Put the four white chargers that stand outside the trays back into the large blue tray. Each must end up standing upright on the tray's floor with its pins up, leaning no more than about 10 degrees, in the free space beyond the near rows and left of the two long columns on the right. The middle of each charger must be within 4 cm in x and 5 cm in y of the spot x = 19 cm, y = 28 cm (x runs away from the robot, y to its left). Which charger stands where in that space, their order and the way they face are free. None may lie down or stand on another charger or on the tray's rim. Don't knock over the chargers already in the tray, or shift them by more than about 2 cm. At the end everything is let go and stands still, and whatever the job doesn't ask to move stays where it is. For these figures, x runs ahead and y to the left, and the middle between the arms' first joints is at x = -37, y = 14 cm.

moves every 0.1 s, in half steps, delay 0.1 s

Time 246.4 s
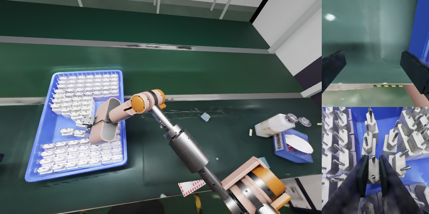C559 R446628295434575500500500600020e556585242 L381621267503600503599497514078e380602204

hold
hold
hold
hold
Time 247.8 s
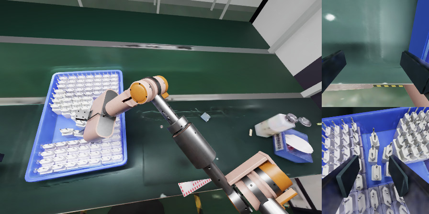C559 R449612294434575499499501600060e559582246 L381621267503600503599497514078e380602204

R582434504
R554462504
R518488504
hold
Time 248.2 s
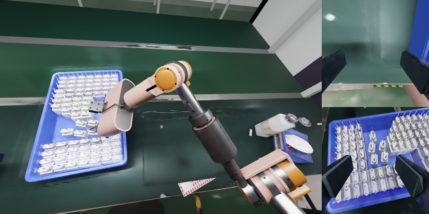C559 R459603295434575500500500600060e566582248 L381621267503600503599497514078e380602204

hold
hold
hold
hold
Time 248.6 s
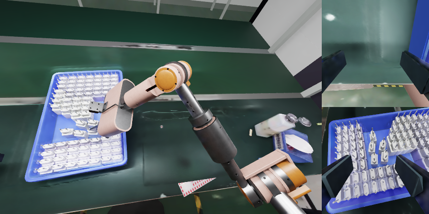C559 R459603295434575500500500600060e566582248 L381621267503600503599497514078e380602204

hold
hold
hold
hold
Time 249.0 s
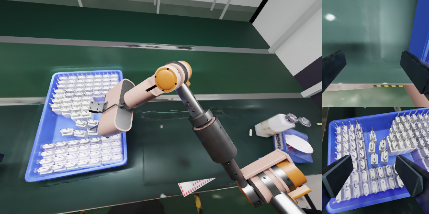C559 R459603295434575500500500600060e566582248 L381621267503600503599497514078e380602204

hold
hold
hold
hold
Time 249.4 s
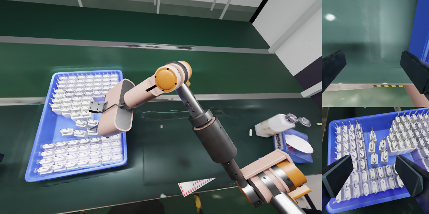C559 R459603295434575500500500600060e566582248 L381621267503600503599497514078e380602204

done
